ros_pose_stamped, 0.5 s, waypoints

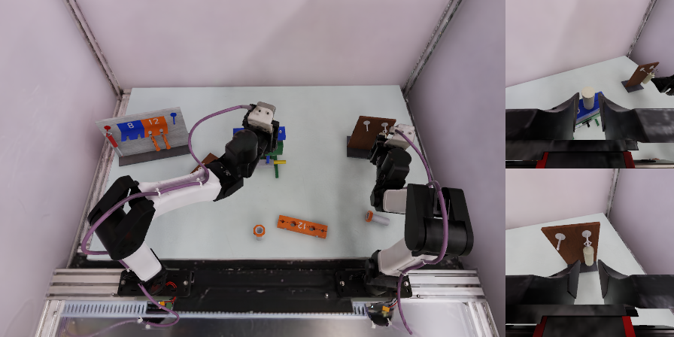R 401 -377 133, 96 -24 -14, -25 -97 -1, 37. L 381 -17 258, 92 -38 -5, -38 -92 0, 38. Camera -179 16 960, 51 2 -86, 1 -100 -1
right_pose: {position: {x: 0.4006, y: -0.3772, z: 0.1332}, orientation: {x: 0.747, y: -0.098, z: 0.653, w: 0.078}}
right_gripper: {position: 0.0374}
left_pose: {position: {x: 0.3812, y: -0.0169, z: 0.2581}, orientation: {x: 0.710, y: -0.142, z: 0.677, w: 0.135}}
left_gripper: {position: 0.0382}

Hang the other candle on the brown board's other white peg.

right_pose: {position: {x: 0.3890, y: -0.3741, z: 0.1215}, orientation: {x: 0.760, y: -0.095, z: 0.638, w: 0.081}}
right_gripper: {position: 0.0375}
left_pose: {position: {x: 0.3811, y: -0.0169, z: 0.2581}, orientation: {x: 0.709, y: -0.141, z: 0.677, w: 0.134}}
left_gripper: {position: 0.0378}
